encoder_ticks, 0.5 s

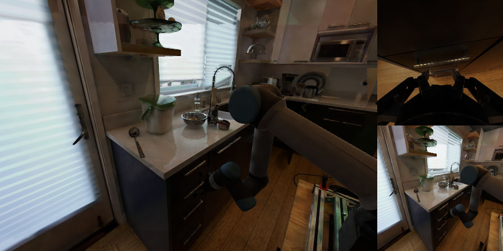R joints -189 -21 114 -217 -84 2, 610 67 -220, 56 2 -83, -12 -99 -10, 64. Camera 238 585 432, 62 -69 -37, -74 -67 2
-100,1814,3346,-423,1092,2069,64

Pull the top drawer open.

-103,1769,3434,-515,1125,2340,64
